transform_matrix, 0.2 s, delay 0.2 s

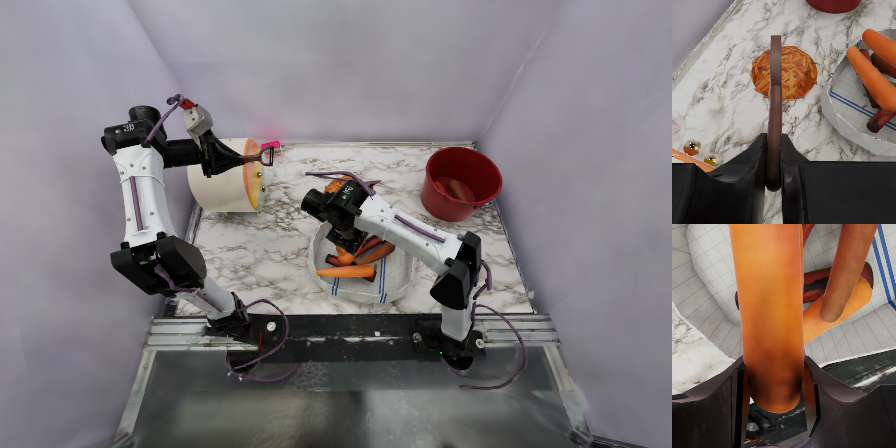R 209 10 174, 30 -14 -94, -51 -86 -4, 37. L 344 289 352, 48 -84 -26, -87 -49 -2, 10. Camera -110 16 853, 49 3 -87, 7 -100 0
right matrix: 0.806 -0.509 0.302 0.209 -0.490 -0.860 -0.139 0.010 0.331 -0.036 -0.943 0.174; gripper: 0.037
left matrix: 0.115 -0.871 0.477 0.344 -0.236 -0.491 -0.839 0.289 0.965 -0.016 -0.262 0.352; gripper: 0.010

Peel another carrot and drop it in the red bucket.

right matrix: 0.846 -0.020 0.533 0.270 0.142 -0.955 -0.261 -0.007 0.514 0.296 -0.805 0.186; gripper: 0.000
left matrix: 0.114 -0.871 0.478 0.344 -0.238 -0.491 -0.838 0.290 0.965 -0.018 -0.263 0.352; gripper: 0.000
